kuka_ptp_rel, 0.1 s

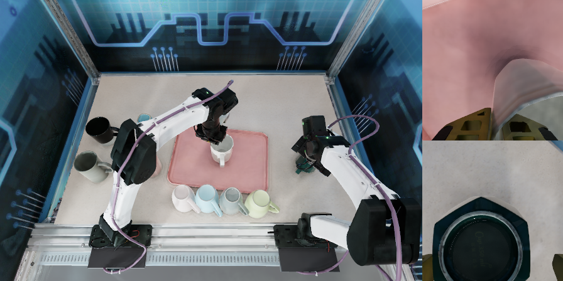R joints 2 71 42 -42 22 44, 252 -360 91, 31 -36 -88, -72 -69 3, 93. L joints -44 124 109 -70 0 -21, 315 1 99, 6 -5 -100, -40 -92 2, 6. Camera -115 0 850, 50 1 -87, 0 -100 -1

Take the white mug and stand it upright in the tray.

R: PTP_REL {A1 -0.45, A2 0.75, A3 -0.33, A4 1.27, A5 -0.17, A6 -0.40}
R: GRIP(93.0)
L: PTP_REL {A1 0.00, A2 -0.07, A3 -0.59, A4 0.57, A5 -0.02, A6 -0.06}
L: GRIP(0.0)
